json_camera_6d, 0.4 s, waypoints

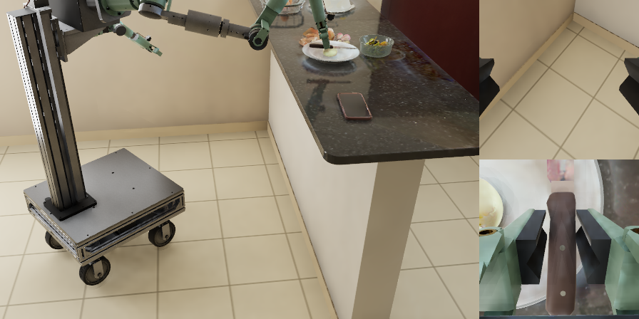R 327 -439 1989, 31 82 48, -11 54 -84, 21. L -475 -610 3009, 54 32 78, 69 37 -63, 75. Base. Head -48 26. Camera 789, 0 -84 -54
{"right": {"position": [0.327, -0.439, 1.989], "rotation": [0.945, -0.206, -0.253, -0.107, 0.536, -0.837], "gripper": 0.021}, "left": {"position": [-0.475, -0.610, 3.009], "rotation": [0.486, -0.874, 0.020, 0.687, 0.368, -0.626], "gripper": 0.075}, "base": [0.000, 0.000, 0.000], "head": [-0.838, 0.454]}

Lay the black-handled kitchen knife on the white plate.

{"right": {"position": [0.329, -0.453, 2.012], "rotation": [0.949, -0.238, -0.205, -0.046, 0.541, -0.840], "gripper": 0.000}, "left": {"position": [-0.475, -0.610, 3.009], "rotation": [0.486, -0.874, 0.020, 0.688, 0.368, -0.626], "gripper": 0.075}, "base": [0.000, 0.000, 0.001], "head": [-0.836, 0.454]}
